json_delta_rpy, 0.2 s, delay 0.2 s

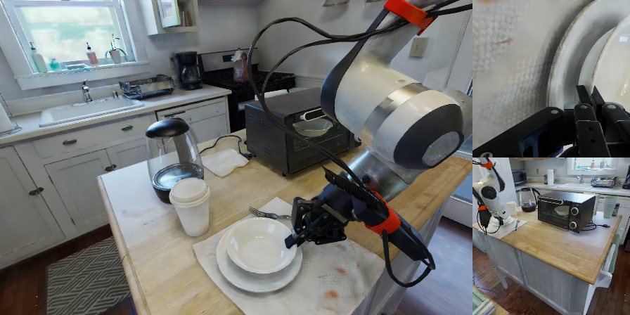R 495 195 44, 40 54 -74, 47 57 67, 5. Camera 298 463 407, 71 -53 -46, -63 -78 -7

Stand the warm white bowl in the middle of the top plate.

{"arm": {"position": {"x": 0.1, "y": 0.3, "z": 1.2}, "rotation": {"roll": 0.1, "pitch": 0.1, "yaw": 0.2}, "grip": 0.23}}
